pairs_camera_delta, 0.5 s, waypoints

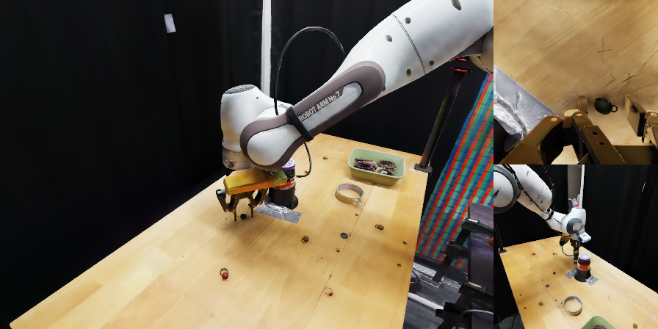R -11 140 700, 1 87 50, -96 15 -25, 44. Camera 484, -1 -87 -50

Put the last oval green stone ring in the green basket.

position x=+2 y=+0 z=-1 rotation rx=+0.1 ry=+0.1 rz=+0.0 grip=-43
